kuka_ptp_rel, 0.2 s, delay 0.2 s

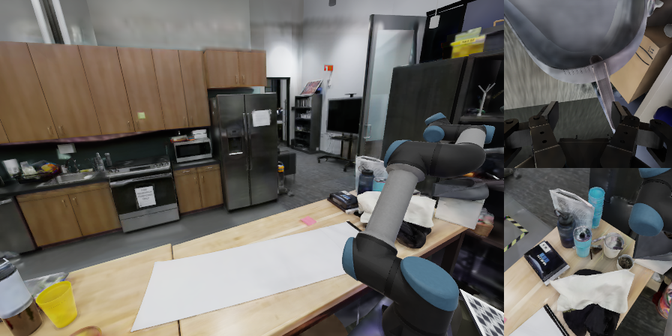R joints -202 -41 35 -96 -127 -82, 785 -333 330, -7 -62 -78, 84 -46 29, 58. Camera -550 202 683, 84 44 -31, 44 -89 -6

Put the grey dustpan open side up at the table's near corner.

PTP_REL {A1 -0.09, A2 1.83, A3 -1.85, A4 -1.08, A5 -1.54, A6 -4.78}
GRIP(58.0)
